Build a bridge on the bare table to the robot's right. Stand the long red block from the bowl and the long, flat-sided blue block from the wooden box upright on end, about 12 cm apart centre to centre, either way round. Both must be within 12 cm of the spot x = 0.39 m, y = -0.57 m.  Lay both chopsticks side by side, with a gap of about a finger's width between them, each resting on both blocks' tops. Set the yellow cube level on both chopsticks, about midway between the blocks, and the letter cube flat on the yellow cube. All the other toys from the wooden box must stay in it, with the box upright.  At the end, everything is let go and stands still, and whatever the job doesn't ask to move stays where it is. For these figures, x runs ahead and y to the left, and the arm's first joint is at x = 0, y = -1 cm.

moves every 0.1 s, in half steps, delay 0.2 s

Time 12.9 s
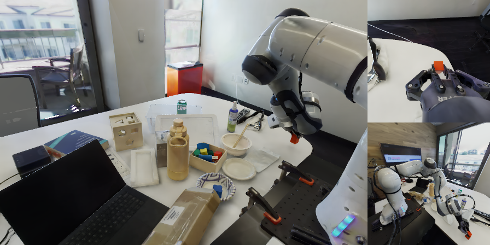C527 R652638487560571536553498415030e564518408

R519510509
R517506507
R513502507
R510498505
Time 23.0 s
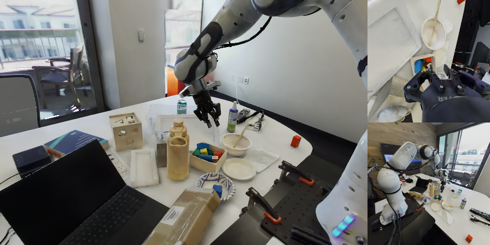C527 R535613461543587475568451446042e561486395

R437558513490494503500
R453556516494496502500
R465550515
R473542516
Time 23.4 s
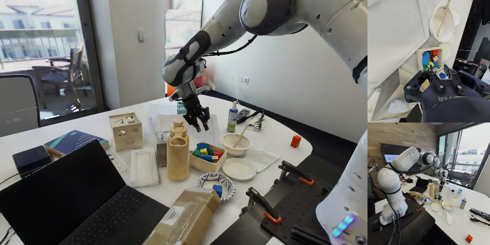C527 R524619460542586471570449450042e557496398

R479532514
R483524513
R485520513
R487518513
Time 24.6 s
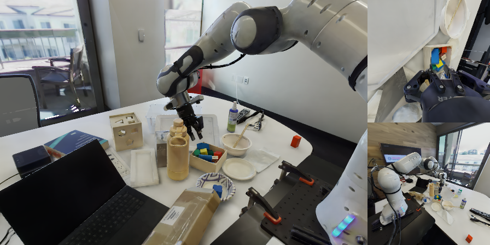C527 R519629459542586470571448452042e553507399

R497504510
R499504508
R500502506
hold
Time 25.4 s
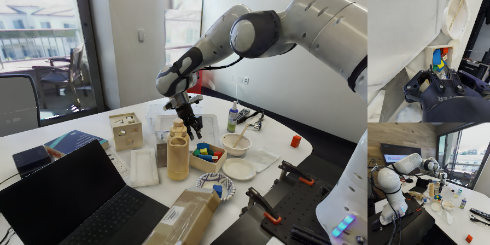C527 R518630461541586470571449451042e553509400

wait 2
R502502498
R504504496
R508512493
R511520491
R515526489498500498500
R517530489
R515528489
R512522493
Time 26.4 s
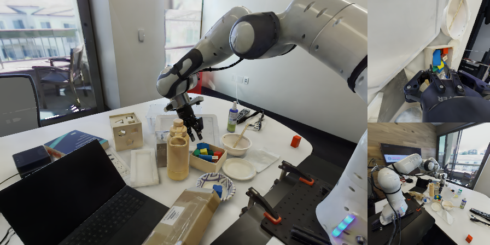C527 R519631460542585469570448451042e553510400

R508520495
R508520495
R508520495
R508520495
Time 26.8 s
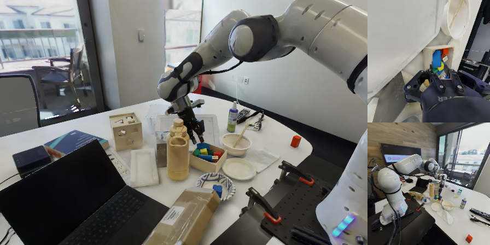C527 R521634459543584468569446452042e553512400

R508520495
R506516498
R504512500
R502510500
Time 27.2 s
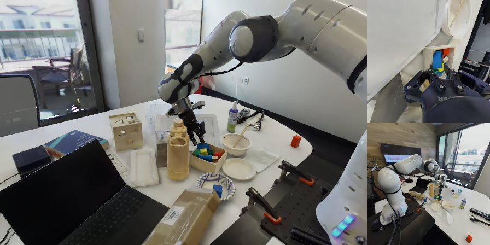C527 R522636458544584468569446452042e553512400

R502508500
R502508500
R502508500
R502506498
hold
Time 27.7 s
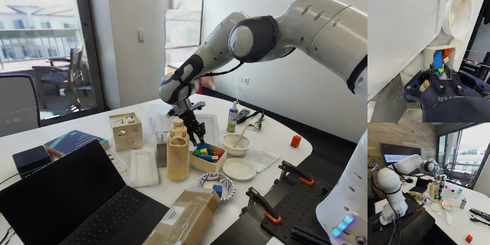C527 R522637458543585469570447452042e553512400

R502496498
R500492498
R500490498
R500492498
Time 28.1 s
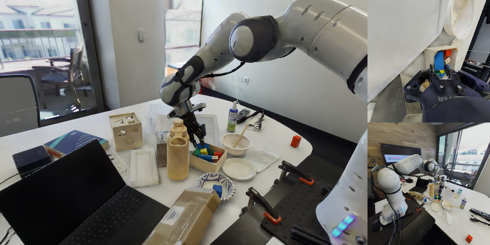C527 R522638458542585469570448452042e553512400

R500496498
hold
hold
hold
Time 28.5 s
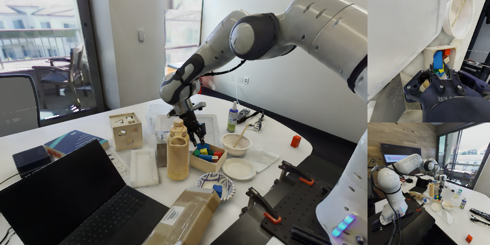C527 R522637458542585469570448452042e553510400

hold
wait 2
R500500504502500498460
R500500502502500498460
R500500502502500498461
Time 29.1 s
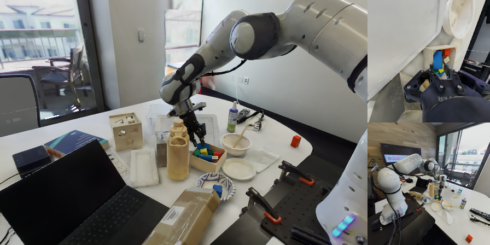C527 R522637458542585469570448452040e554510400

R498500502502500498470
R498500502502500498470
R498500502502500498470
hold
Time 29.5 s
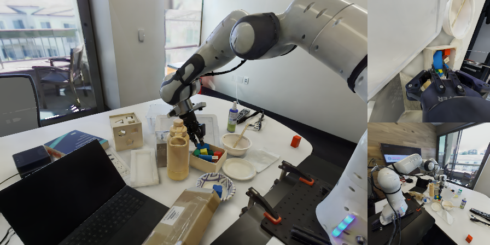C527 R522637458542585469570448452030e554510400

hold
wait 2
R500498500
R502496500
R506488496
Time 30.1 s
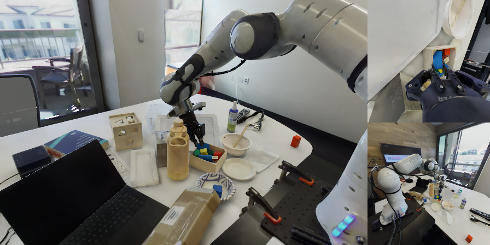C527 R522637458543585470570448451030e553510400

R507482491
R513462485
R518446479
R526420470
R533402463
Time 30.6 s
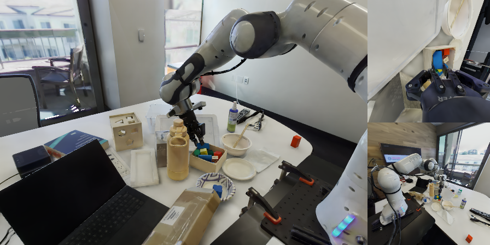C527 R522636458543585470570448451030e554508400

R543398465500508506490
R554404466503514510490
R568428477505526516490
R579450482506536524490
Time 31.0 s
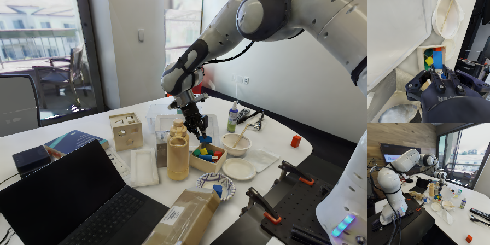C527 R525624456543586471570448450030e556497398

R583468488508542527490
R585478489508546531490
R582480492510548531490
R576480492510548531490
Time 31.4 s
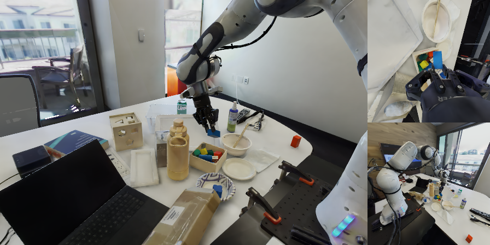C527 R535617458530591470566458438030e565484397

R572478495512548531490
R570478495512546531490
R570476497513546533490
R568476499513544533490
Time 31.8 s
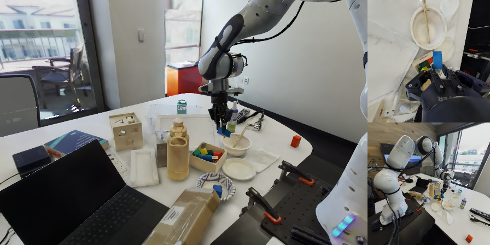C527 R547616461510595471553471420030e576476396

R568476501513542535490
R568476503515542533490
R569476505515542533490
R569476505515542533490
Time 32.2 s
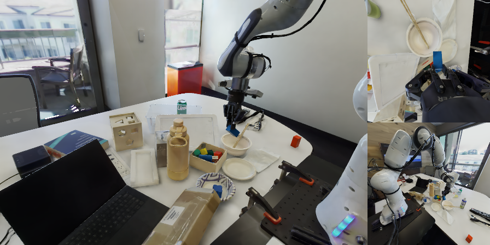C527 R558615464489597478535483408030e586470394

R569476507516542531490
R569478509516542531490
R569484511516542531490
R571488511516542529490
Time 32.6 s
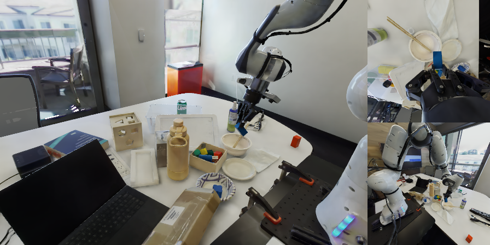C527 R569613467470595489514493401030e597467393

R575498512518542529490
R577504514518542527490
R577510516518542527490
R580518518516542527490
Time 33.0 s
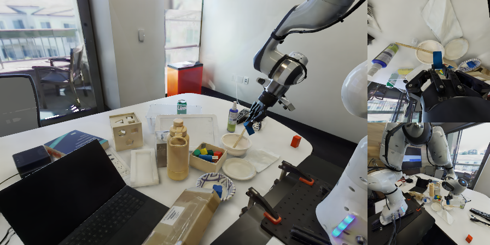C527 R580613469456590504490500400030e607466392

R578526522516542527490
R578530524518542527490
R578530528518542527490
R577530534518542529490
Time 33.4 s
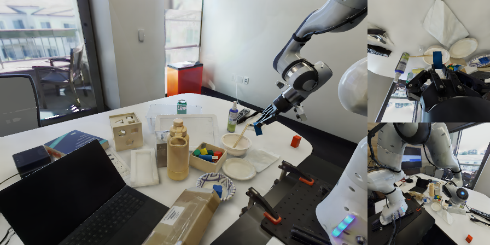C527 R592615471447582522467504406030e617468392

R577526540520544529490
R576524544520544531490
R578524544522544530490
R580524546522544528490
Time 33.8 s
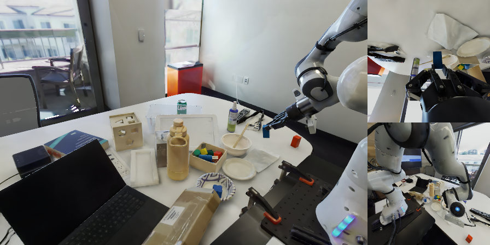C527 R605619473444573539446504416030e628472392

R578538548520540525490
R572546547518534521490
R553544540515522513490
R537548539510514505490
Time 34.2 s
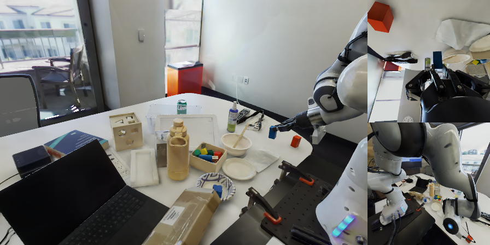C527 R615622477445563555430500429030e637478392

R523546538508508501490
R519540537508504499490
R523536532508504499490
R526534528508506499490e488540529
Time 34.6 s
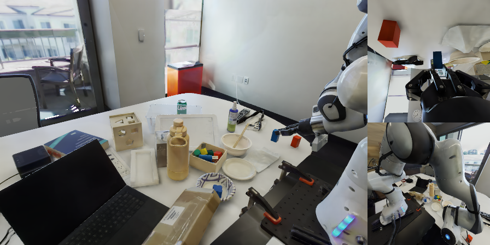C527 R621630480446558562424498436030e635485398

R524526524508506499490e482532527
R520524521508504499490
R514522521506502498490
R514520523506502498490
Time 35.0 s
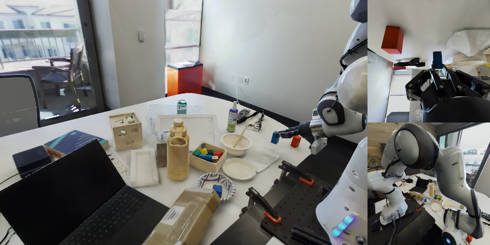C527 R623634482447557563423498437030e634489401

R516520523506502498490
R516518521506504500490e478526522
R513514517506504500490e477520520
R511512515506504500490
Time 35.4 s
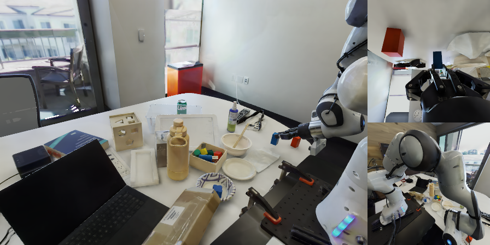C527 R624636483447557563423498436030e633491403

R507506515
R509504515
R511502513
R513502513
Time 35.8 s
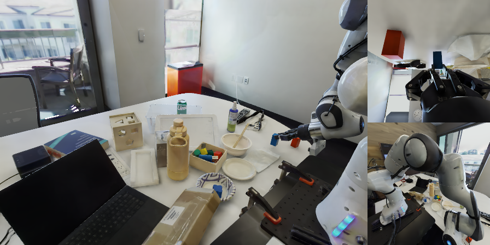C527 R624638483447556563423499436030e631493405

R509502509
R504504506
R500504504
hold
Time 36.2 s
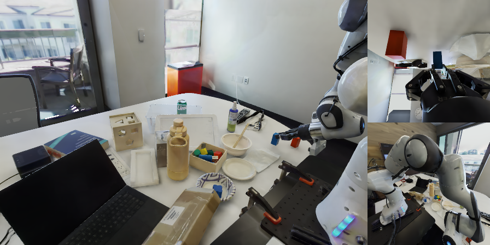C527 R626637485448555565422499438030e631493405

hold
hold
hold
hold
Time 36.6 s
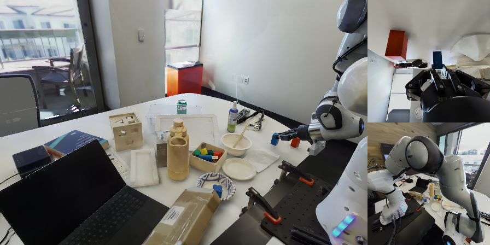C527 R625638485448555565422500438030e631494405

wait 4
R500500498
R500502498
R500510500
R500516500e481512513
R500516500e475514516
R498520500498498498490
R494522502
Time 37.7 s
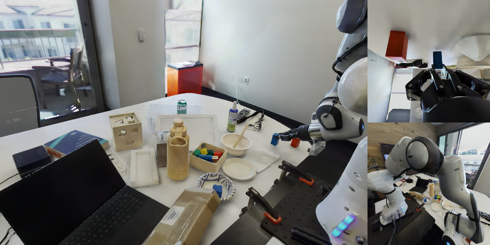C527 R626639485448555566422500438030e630494406

R496520504
R498518504
R502516502e473516516
R502512502e475514514
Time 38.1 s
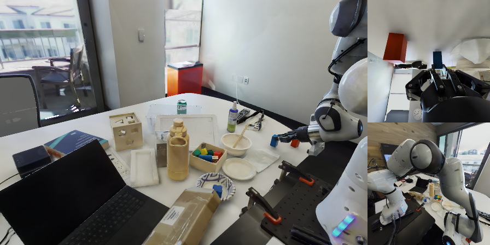C527 R625641485448555565422501437030e627496408

R500510502
R496508502
R496506502
R500506502
